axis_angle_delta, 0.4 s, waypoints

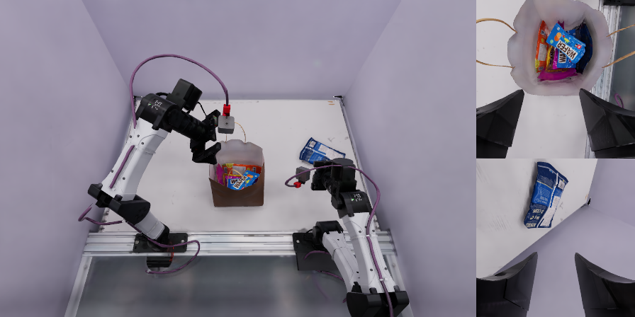R 231 -335 192, 75 -1 -66, 66 1 75, 55. L 228 84 337, 2 -66 -75, -100 -4 0, 83. Camera -163 14 969, 49 -1 -87, -1 -100 1

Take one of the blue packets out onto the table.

right position: -0.1 0.3 0.9; rotation: 0.99 0.04 0.11 1.3; gripper: 5.6
left position: -0.6 -0.3 0.2; rotation: -0.25 0.44 -0.86 2.0; gripper: 8.4
